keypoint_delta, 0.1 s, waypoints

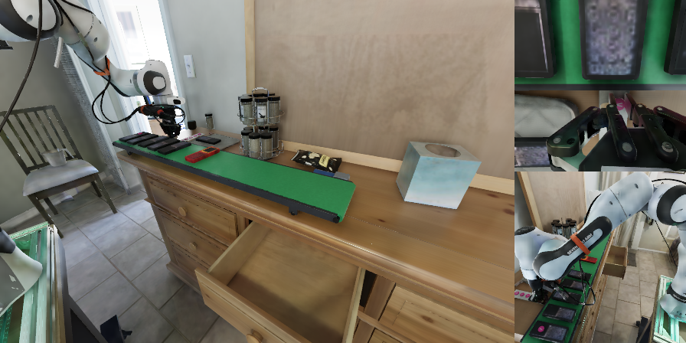R -424 318 948, -1 100 0, -84 0 54, 18. Camera 335, -2 47 88, 100 4 0

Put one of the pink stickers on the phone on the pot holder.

R500485500485500510515500490
